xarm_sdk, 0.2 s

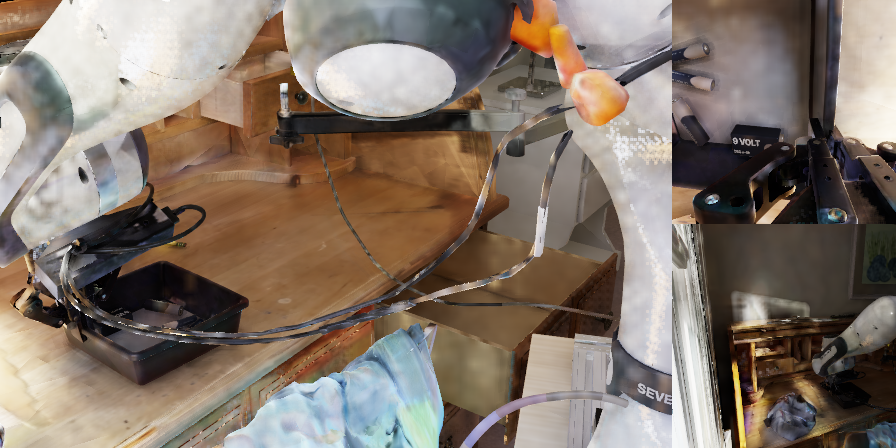R 616 -42 225, 8 -25 -96, 44 88 -19, 7. Camera 108 661 715, 26 -88 -40, -96 -28 0
arm.set_servo_cartesian([615.7, -41.5, 225.2, -168.9, 10.5, 155.2])
arm.set_gripper_position(69)

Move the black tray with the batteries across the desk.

arm.set_servo_cartesian([616.4, -42.3, 225.8, -168.8, 10.9, 155.6])
arm.set_gripper_position(310)
